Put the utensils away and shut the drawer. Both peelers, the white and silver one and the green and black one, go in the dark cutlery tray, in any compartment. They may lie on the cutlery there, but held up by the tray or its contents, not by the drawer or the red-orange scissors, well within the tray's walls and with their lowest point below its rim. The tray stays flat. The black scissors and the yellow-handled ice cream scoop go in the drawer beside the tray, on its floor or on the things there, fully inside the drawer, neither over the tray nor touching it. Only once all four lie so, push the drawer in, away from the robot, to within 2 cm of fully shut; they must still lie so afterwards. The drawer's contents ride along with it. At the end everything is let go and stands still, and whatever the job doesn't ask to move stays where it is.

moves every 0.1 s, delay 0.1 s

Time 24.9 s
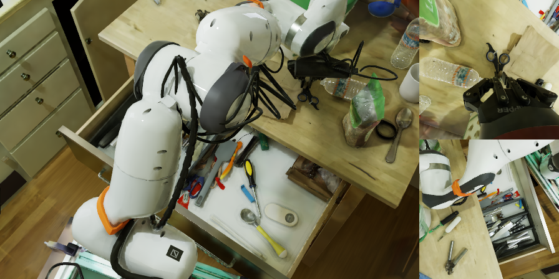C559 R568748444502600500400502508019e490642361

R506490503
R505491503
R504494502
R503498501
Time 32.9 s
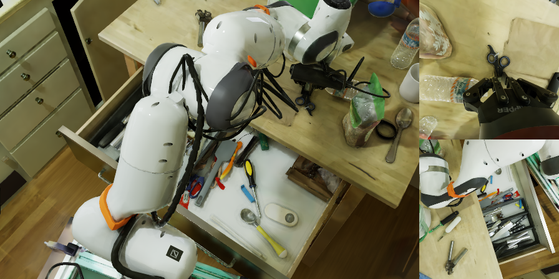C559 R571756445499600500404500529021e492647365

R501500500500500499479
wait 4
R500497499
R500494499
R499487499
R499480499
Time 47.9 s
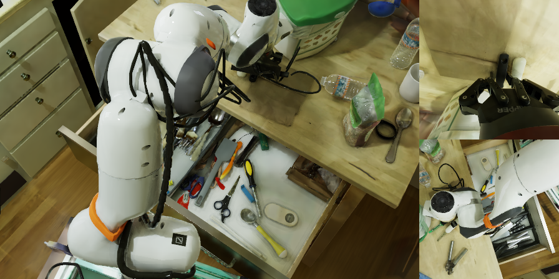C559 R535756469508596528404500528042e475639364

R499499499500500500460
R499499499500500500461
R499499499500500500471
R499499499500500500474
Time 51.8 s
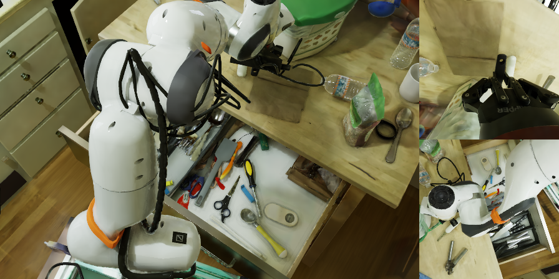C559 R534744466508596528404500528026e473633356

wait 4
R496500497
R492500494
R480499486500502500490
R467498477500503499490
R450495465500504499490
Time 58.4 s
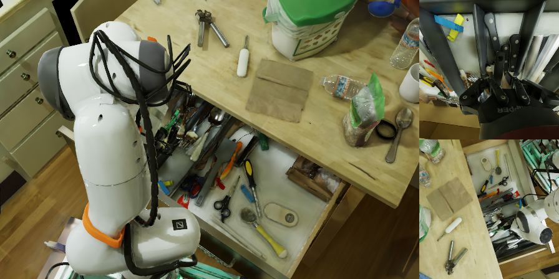C559 R452795426522596516418509556041e455636362

hold
hold
hold
hold
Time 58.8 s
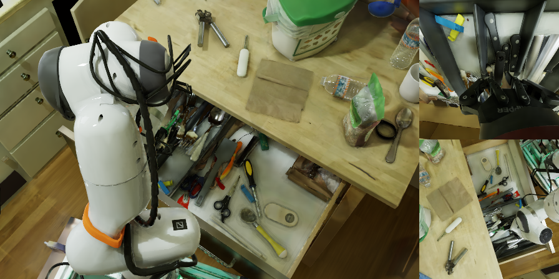C559 R453795426522596515418510556041e455636362

hold
hold
R499495500
R499490500
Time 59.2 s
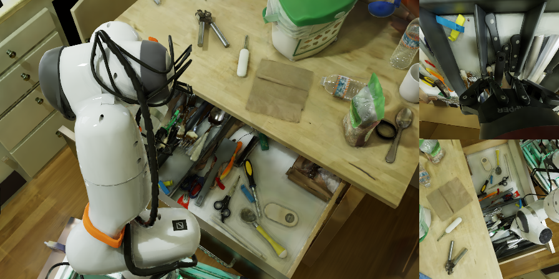C559 R453795426522596515418510556041e455636362

R500475500
R501461500
R510444498500499501500
R518432496500497501500
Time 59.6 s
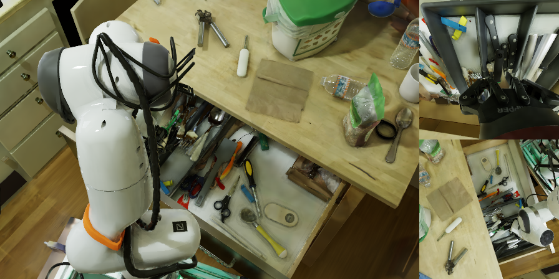C559 R453787427521597514418510556041e458632354

R531427493499495502506
R541426490498493503506
R547430489497491504508
R549433490497491504500
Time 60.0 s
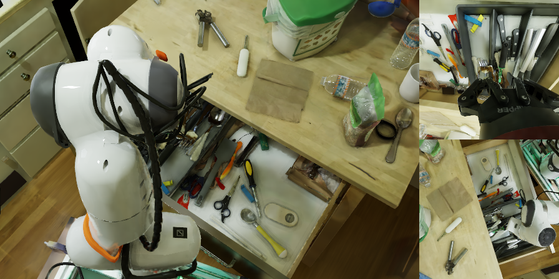C559 R463766426518598511415509552048e461623337

R552439494498490504507
R556445499498490504500
R563455504498490504508
R569463510497490504500
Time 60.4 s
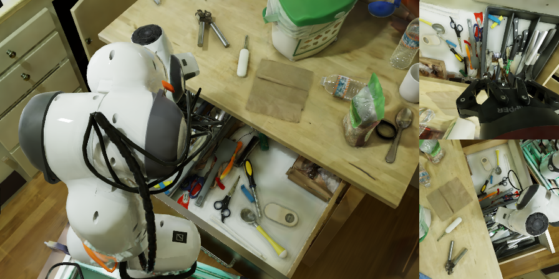C559 R478751424513599510410508543056e463620322

R574474517497491504506
R578483523496491504500
R580493528496492503506
R582502532495492503500
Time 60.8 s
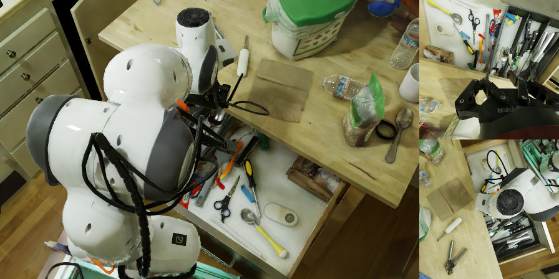C559 R498741424507599508406504534063e467620319

R584509534495492502511
R587513536494492502509
R586515536494492501506
R585516535494493501500
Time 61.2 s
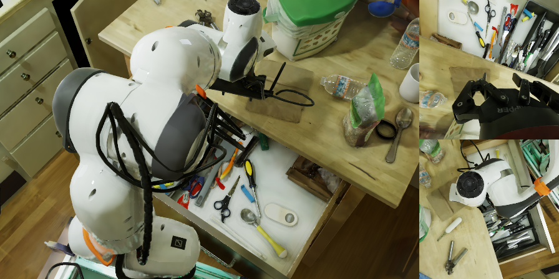C559 R520741429501600505403500525075e471622330

R575522533495494500500
R566529530496496500500
R552536526497497499500
R542540522497499498500
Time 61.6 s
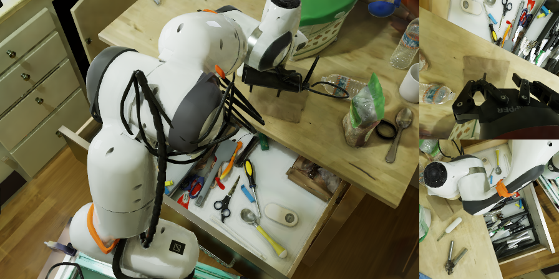C559 R539747435498600502402497518075e478628346

R531536518498500497500
R524531517499500497500
R519525516500501496500
R517522514500501496500
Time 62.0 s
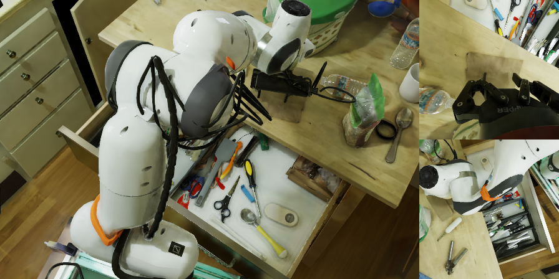C559 R543755436497600499402497518075e481633353

R516519513501501496500
R515518513501501496500
R515514513501501496500
R515511512501501496500
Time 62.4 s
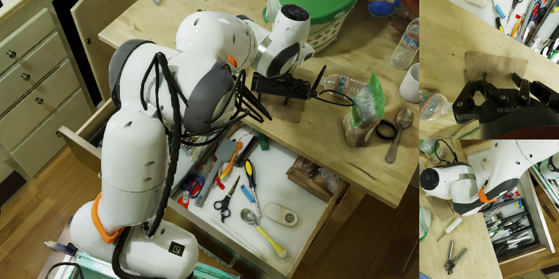C559 R544759437497600499402497518075e482634355

R514509512501501496500
R514509512501501496500
R514509512501501496500
R514509512501501497500
R512509510500501497500
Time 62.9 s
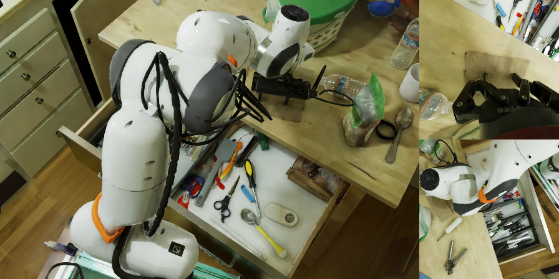C559 R545759438498600500402498518075e482635356

R510508507
R508508504
R506508503
R506508502
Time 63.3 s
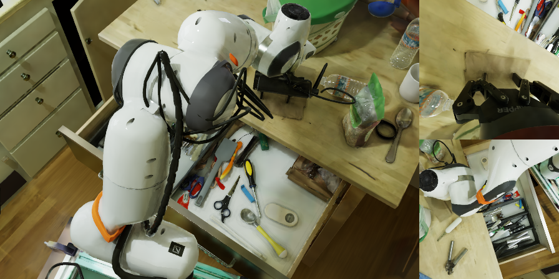C559 R546759439499600500402499517075e483636357

R506507502
R504507503500503499500
R501508503500505499500
R497508504500509499500
R493508504500512499500
R489508505499513500500
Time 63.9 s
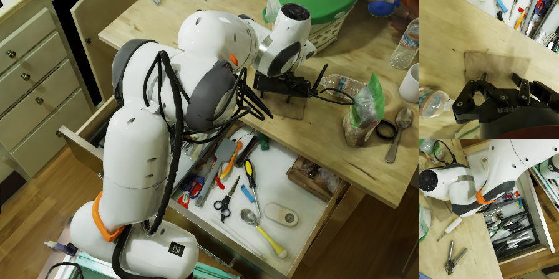C559 R546759440499600501402499522075e483636357

R485508504499514500500
R484508503499512501500
R484509502499510501500
R487509500499507501500
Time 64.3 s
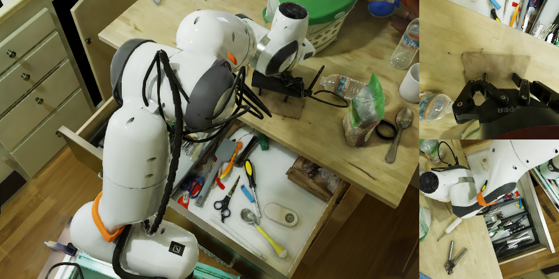C559 R544759442499600502405498532075e482636357

R489509498498506500500
R490509497498504500500
R490509497498504500500
R491509497498503500500
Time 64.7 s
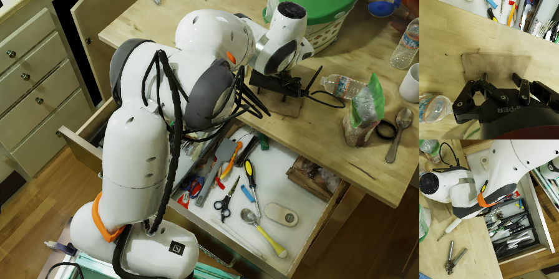C559 R544759442499600502406498534075e482636357

R491509497498503500500
R491509497498503500500
R491509497498503500500
R491509496498503498500
R492509496497503497500
R491509497497504497500
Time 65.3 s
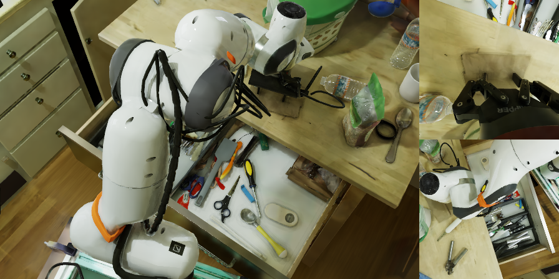C559 R544759442499600502406499534075e482636358

R490509497497506497500
R490509497497509498500
R490509497497511498500
R490509497497512498500
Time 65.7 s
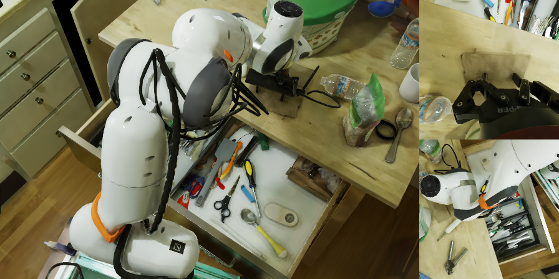C559 R543759443500600502408499539075e481636358

R490509497497513498500
R491509497497511499500
R492509496497510499500
R493509495497507499500
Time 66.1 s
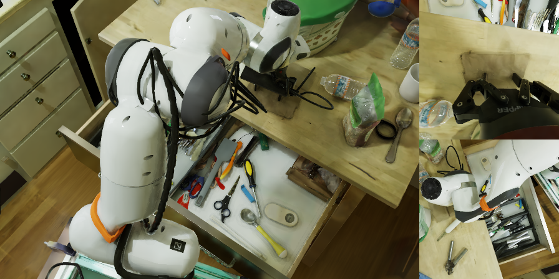C559 R541759444500600502412499547075e480636358

R494509495497505499500
R494509495497504499500
R494509495497503499500
R494509495497503499500
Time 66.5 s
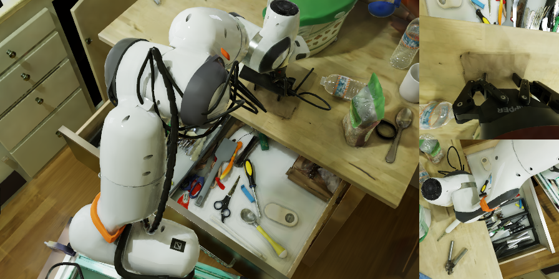C559 R541759444500600502413500550075e480636359

R494509495497503499500
R494509495497503499500
R494509495497503499500
R494509495497504499500
R494509496497506499500
R493509497497509499500
R493509498497511499500
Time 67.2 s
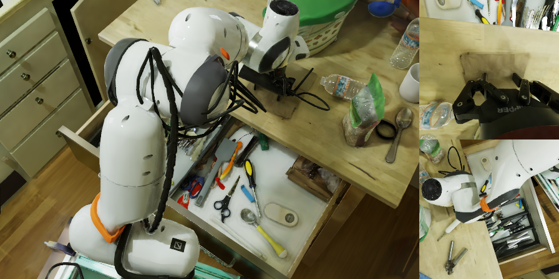C559 R541759444501600502415500552075e479636359

R492509499497512499500
R492509500497513499500
R493509500497511500500
R493509499497509500500
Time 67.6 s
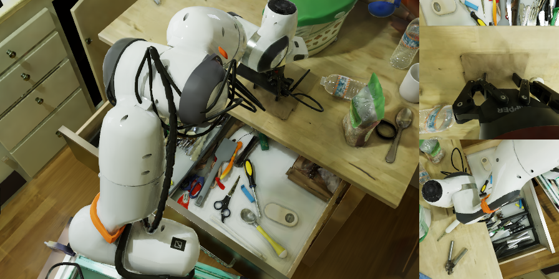C559 R540759445501600501419500559075e479636359

R494509499497507500500
R494509498497506500500
R494509498497505500500
R494509498497504500500
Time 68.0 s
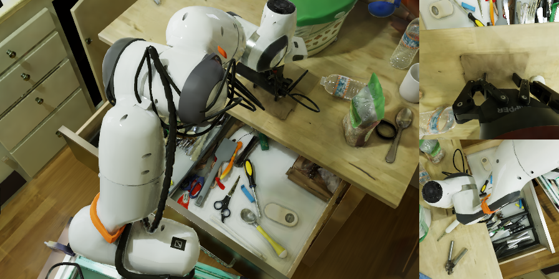C559 R540759445501600501422500563075e479636359

R494509498497503500500
R495508498497503500500
R495508498497503500500
R494508498497503500500
R496502500498502501500
R498495502
R498489502
R499484502
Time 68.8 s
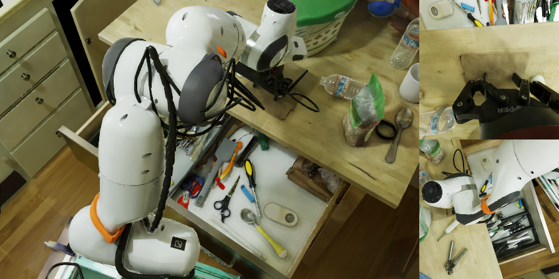C559 R540759445501600501422500563075e479636359

R498477502499499501500
R498470501499498501500
R493463505499491500493
R488457509500484500493
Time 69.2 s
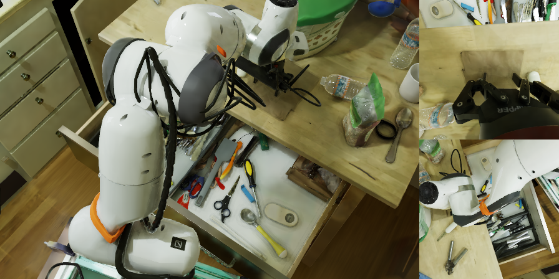C559 R540754448500600502421499561073e478636359

R478462520501478499489
R471470530501474498495
R465481538500473498486
R464489542500472497490
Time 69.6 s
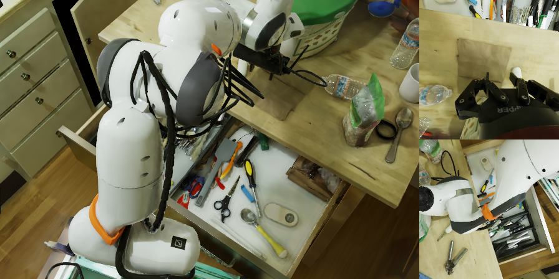C559 R534747456499600505411497545061e477635358

R471494539499475497492
R479497535499478496500
R489498524498484496500
R495498516498489496500
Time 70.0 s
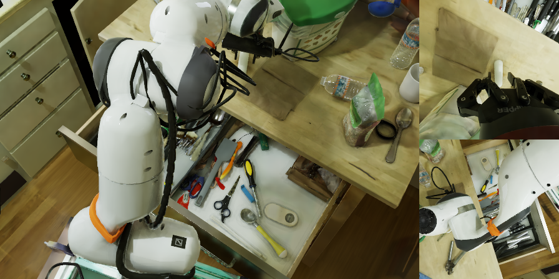C559 R523745469498600508402497520052e475638362

R500497508497493497500
R502495502497496497500
R503494499497497497500
R503494498497498497500
